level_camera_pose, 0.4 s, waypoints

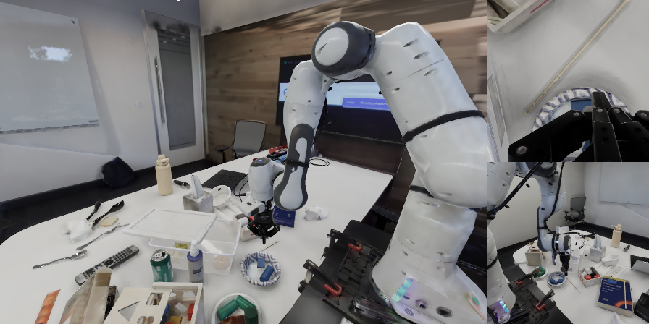R 102 562 631, 10 99 5, 97 -9 -22, 1. Camera 654, 1 34 94, 100 -3 0
R525641408510599505597491478001

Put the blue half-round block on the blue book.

R525637403513599503597488481041
